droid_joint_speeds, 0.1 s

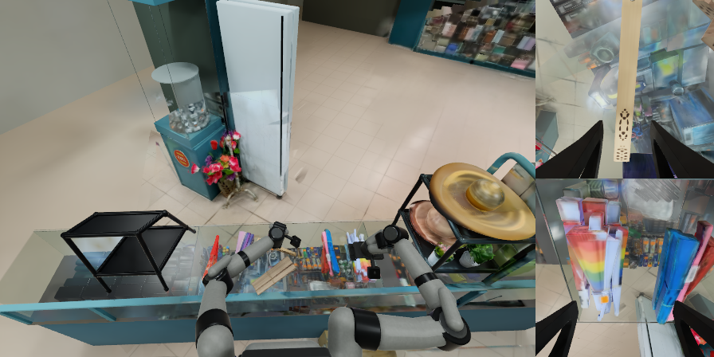R joints -30 84 -17 -110 -59 -73 -38, 398 -366 156, 18 0 -98, 0 100 0, 81. L joints -51 6 -58 -73 -45 31 -88, 529 -12 49, 4 13 -99, -93 38 1, 40. Camera -74 32 1166, 68 -2 -73, -4 -100 -1

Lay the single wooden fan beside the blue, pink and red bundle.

[0.00, 0.00, 0.00, 0.00, 0.00, 0.00, 0.00, 0.09, 0.00, -0.14, -0.11, 0.35, 0.19, -0.07, 0.34, 0.57]
